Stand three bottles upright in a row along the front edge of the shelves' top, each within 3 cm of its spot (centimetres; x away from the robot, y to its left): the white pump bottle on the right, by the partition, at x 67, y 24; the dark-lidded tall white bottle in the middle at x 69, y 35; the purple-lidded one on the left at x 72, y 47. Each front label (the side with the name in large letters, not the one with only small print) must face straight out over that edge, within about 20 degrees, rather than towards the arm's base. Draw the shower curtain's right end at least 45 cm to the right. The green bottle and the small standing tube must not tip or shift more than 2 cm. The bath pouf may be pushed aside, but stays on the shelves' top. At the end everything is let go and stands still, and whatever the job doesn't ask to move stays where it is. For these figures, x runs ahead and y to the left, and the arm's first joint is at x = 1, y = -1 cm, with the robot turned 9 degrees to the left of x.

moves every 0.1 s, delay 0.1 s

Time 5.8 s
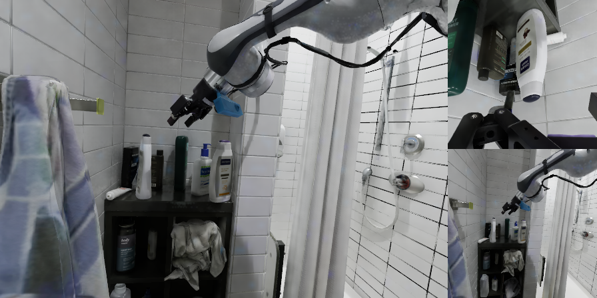C505 R461501425437572528459500409081e589443332

R456503536499474496500
R455503535500475497500
R456503531500477498500
R458501527500478498500
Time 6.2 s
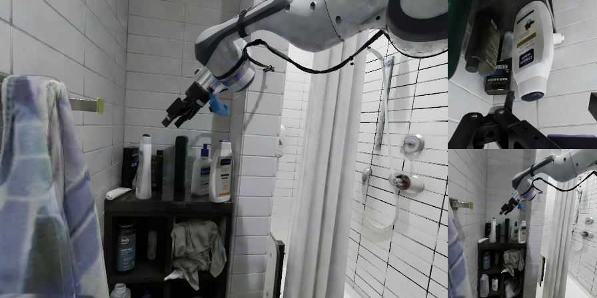C505 R453503434436576515477500403081e578450339

R463499521499481499500
R467497518499483500500
R476496511500487502500
R483495505500491503500
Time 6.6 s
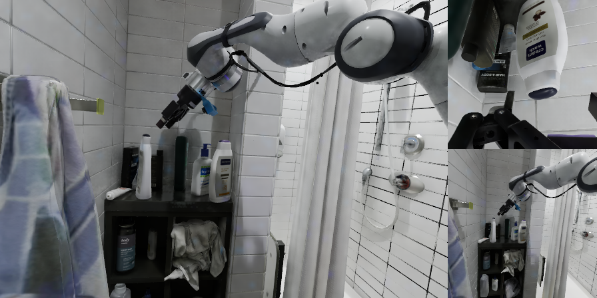C505 R446505441438578506492501400081e568461350

R488494499499493503500
R492492495499494503500
R494491494498495503500
R496492494498495502500
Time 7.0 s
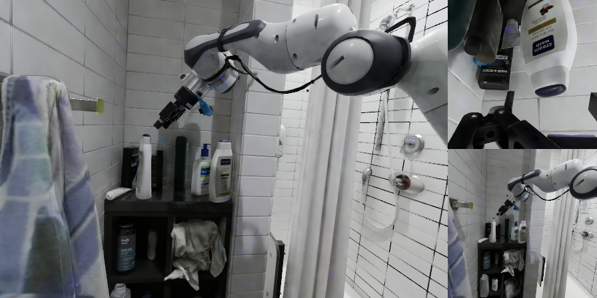C505 R443505443437578505495502400081e565465353

R498495496499496502500
R499497498499497501500
hold
hold
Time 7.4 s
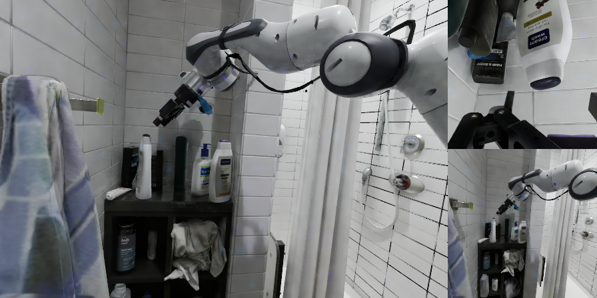C505 R442503442436577501499500400081e565466354

hold
hold
hold
hold
